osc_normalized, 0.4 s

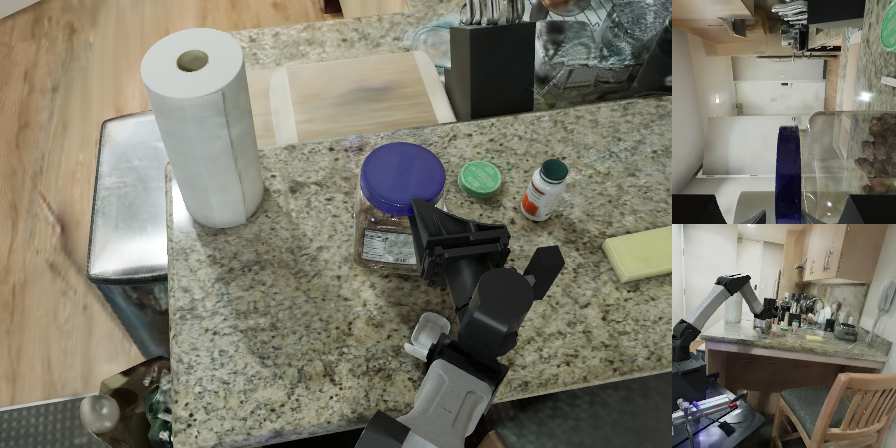R 578 166 171, 74 67 -1, -1 0 -100, 29. Camera 144 6 817, 47 30 -83, 55 -83 1

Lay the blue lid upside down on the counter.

[0.012, 0.011, -0.004, -0.001, -0.001, -0.034, 0.25]
